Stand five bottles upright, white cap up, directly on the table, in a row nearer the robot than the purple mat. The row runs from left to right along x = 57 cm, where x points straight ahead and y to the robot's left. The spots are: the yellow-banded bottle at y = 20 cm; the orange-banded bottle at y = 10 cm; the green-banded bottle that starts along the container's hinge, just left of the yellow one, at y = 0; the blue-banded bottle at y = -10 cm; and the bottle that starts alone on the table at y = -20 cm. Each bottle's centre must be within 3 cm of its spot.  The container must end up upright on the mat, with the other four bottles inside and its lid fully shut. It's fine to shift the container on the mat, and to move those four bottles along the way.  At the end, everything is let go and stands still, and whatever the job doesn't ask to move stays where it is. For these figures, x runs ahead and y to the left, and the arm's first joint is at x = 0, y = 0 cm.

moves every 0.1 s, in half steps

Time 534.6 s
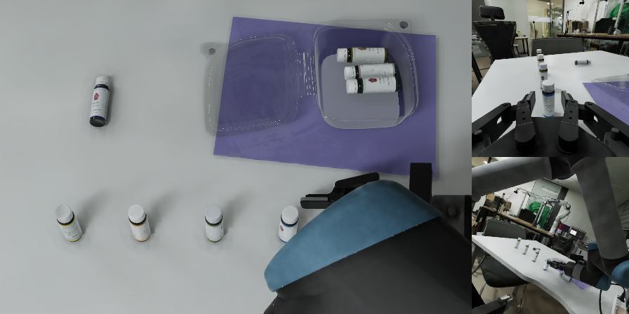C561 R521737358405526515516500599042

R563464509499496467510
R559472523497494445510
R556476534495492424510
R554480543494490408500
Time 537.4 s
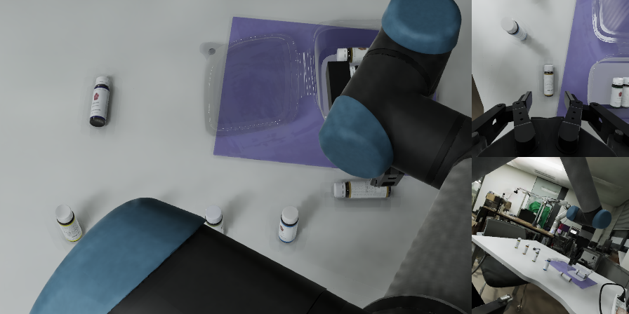C561 R545728375500600500498500600052

R494522500500500500486
R485550500500500500486
R479576500
R479590498
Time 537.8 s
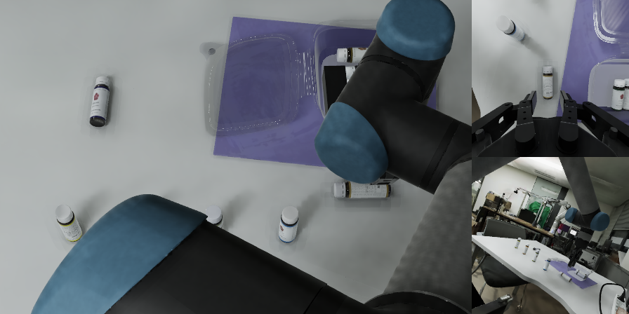C561 R544732376501600500498500600038

R480596497
R485590498
R489582497
R493568496
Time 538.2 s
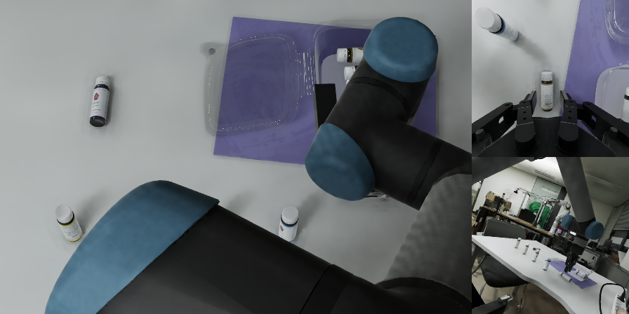C561 R543741376501600500498500600038

R494556495
R496542495
R496530495
R496522495
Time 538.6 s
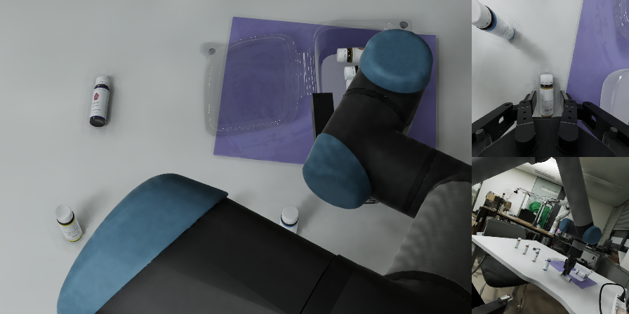C561 R543746376501600500498500600038

R496516495
R497512497
R497508497
R498504499
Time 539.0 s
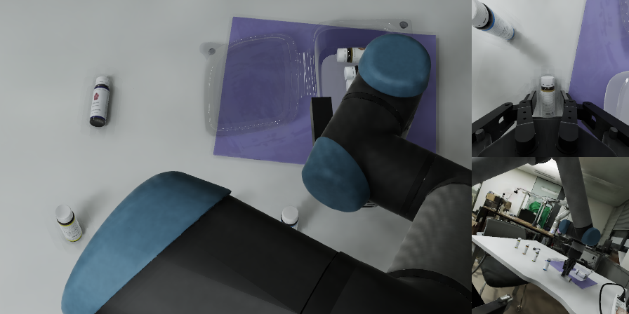C561 R542748375500600500498500600038

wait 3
R501496502
R501496502
hold
hold
R502496501
R502496501
R502496501500500500461
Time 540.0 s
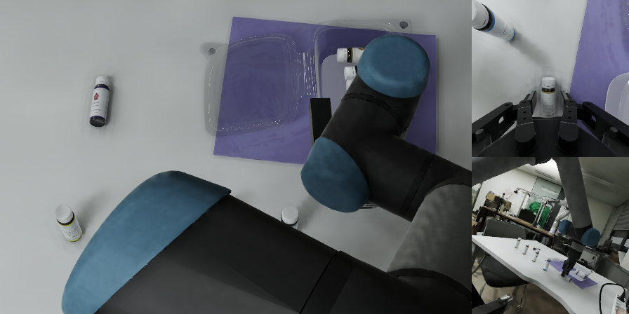C561 R542748375500600499498501600038

R502496501502500499461
R502498501502500499461
hold
R502490499500500500477
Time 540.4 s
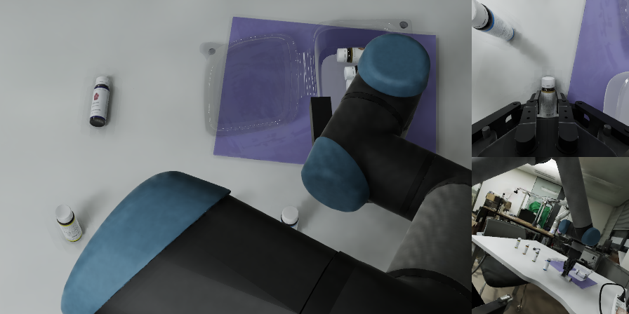C561 R542747376500600500498500600022

R499480498500500500478
R499454498500502500478
R499430498500502500478
R501402504
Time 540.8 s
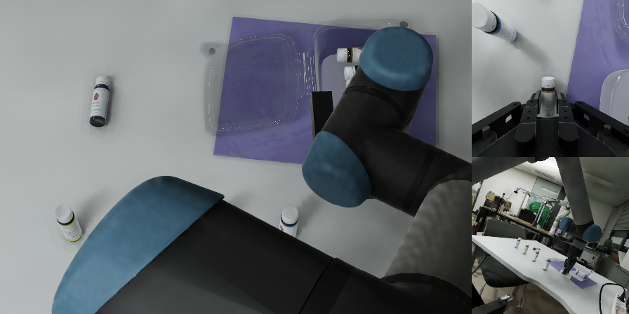C561 R542743375500600500499500600022

R503382512
R509392539
R513406565
R520434605
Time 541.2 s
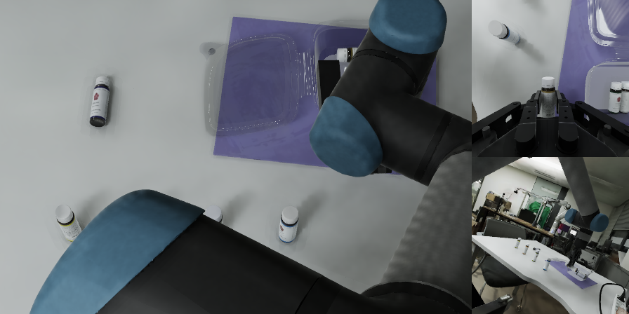C561 R543730379500600500499500600022

R525458636500502500490
R526480647
R526494649498504501490
R523502631
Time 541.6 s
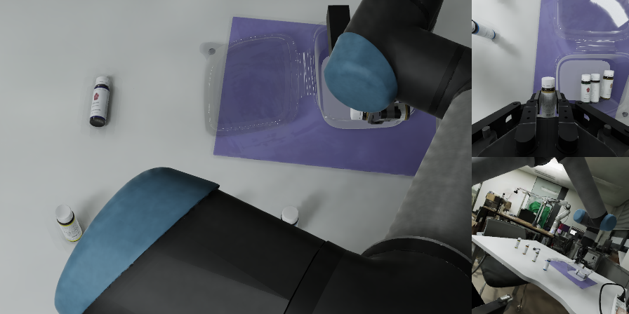C561 R547725396501600501500499600022

R518506611
R514508583
R509508560
R504510536
